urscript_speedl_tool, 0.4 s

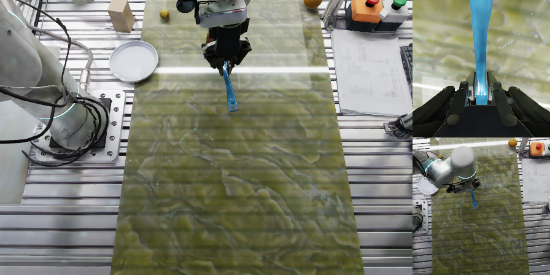R 46 647 450, 1 100 -5, -98 0 -18, 15. Camera 721, -1 93 36, 100 1 0

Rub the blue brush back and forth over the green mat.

speedl(in_tool([-0.154, 0.156, 0.021, 0.01, 0.78, -0.02]), a=5)
rq_move(255)
